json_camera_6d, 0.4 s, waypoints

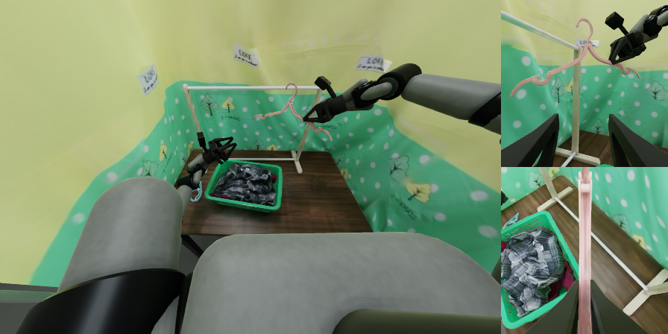R 221 -191 552, -64 13 76, 63 -48 62, 10. L -77 -105 592, 85 -53 -4, 38 66 -65, 44. Base. Camera 661, 0 -69 -72
{"right": {"position": [0.221, -0.191, 0.552], "rotation": [-0.444, -0.868, -0.222, 0.627, -0.478, 0.616], "gripper": 0.010}, "left": {"position": [-0.077, -0.105, 0.592], "rotation": [-0.371, -0.535, -0.759, 0.379, 0.659, -0.650], "gripper": 0.044}, "base": [0.000, 0.000, 0.000]}

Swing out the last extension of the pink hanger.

{"right": {"position": [0.195, -0.212, 0.539], "rotation": [-0.312, -0.947, -0.079, 0.826, -0.311, 0.471], "gripper": 0.000}, "left": {"position": [-0.077, -0.106, 0.592], "rotation": [-0.372, -0.533, -0.761, 0.380, 0.660, -0.648], "gripper": 0.045}, "base": [0.000, 0.000, 0.000]}
